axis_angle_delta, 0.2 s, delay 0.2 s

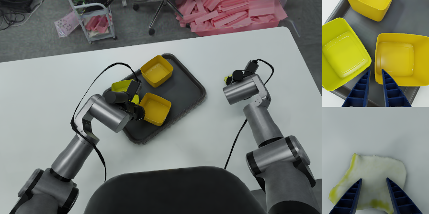R 552 -427 25, 48 -35 -80, -59 -81 0, 51. L 461 46 69, 38 -27 -88, -45 -89 8, 23. Camera 120 -21 904, 38 -4 -93, -9 -100 0

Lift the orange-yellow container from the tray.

right position: -0.2 0.2 -0.9; rotation: 0.27 0.96 0.09 0.8; gripper: 5.1
left position: 0.3 0.0 -0.9; rotation: 0.62 0.79 -0.02 0.9; gripper: 2.3
